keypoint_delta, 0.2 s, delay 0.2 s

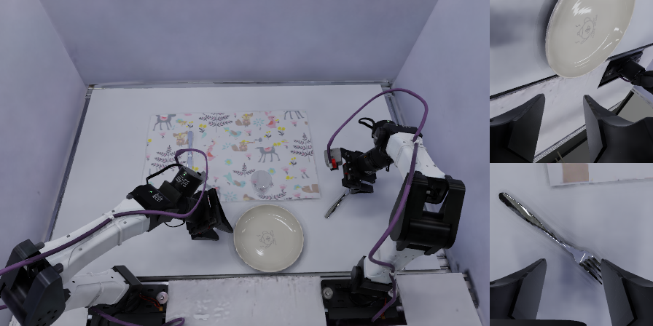R 317 875 472, -43 90 8, 3 -7 100, 59. L -54 834 303, 58 81 13, 78 -59 20, 46. Camera 949, 1 85 52, 100 -1 0

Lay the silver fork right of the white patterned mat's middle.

R490512504513493469486506459 L506499500512487498509498500
